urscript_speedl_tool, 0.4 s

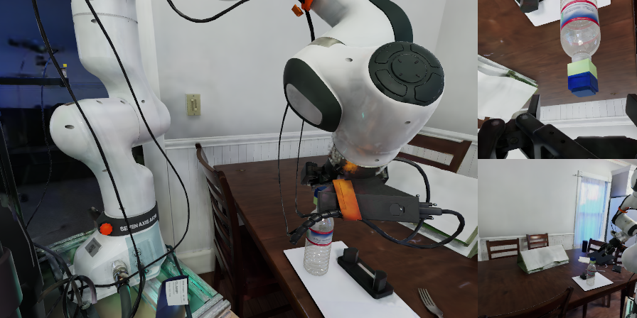R 208 226 496, 15 68 72, -98 2 18, 87. Camera 497, 0 30 95, 100 0 0

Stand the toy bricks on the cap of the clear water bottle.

speedl(in_tool([-0.002, 0.000, -0.058, -0.01, 0.01, 0.00]), a=5)
rq_move(1)
